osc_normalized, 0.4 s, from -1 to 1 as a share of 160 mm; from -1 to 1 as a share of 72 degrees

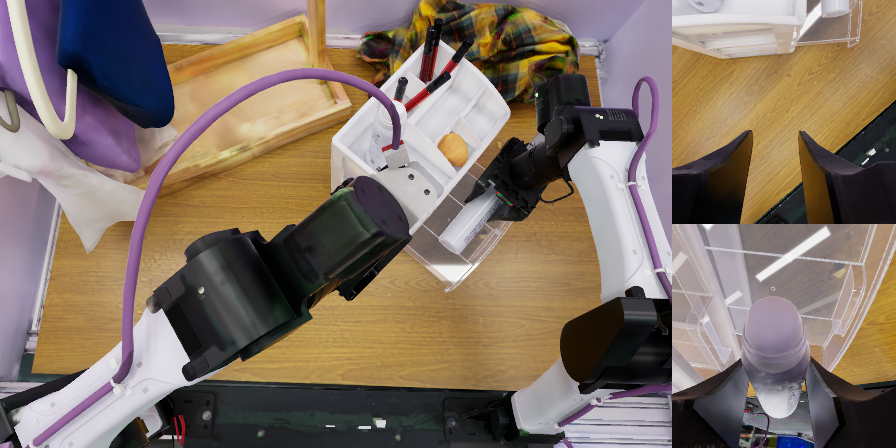R 365 -258 119, 4 17 -98, -62 -77 -16, 43. L 249 -29 309, 45 -44 -78, -70 -71 -1, 38. Camera 146 -4 826, 24 0 -97, 2 -100 1

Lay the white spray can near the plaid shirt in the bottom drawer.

[0.034, -0.002, -0.025, -0.003, -0.021, 0.001, 0.29, 0.000, 0.000, 0.000, 0.000, 0.000, 0.000, 0.11]
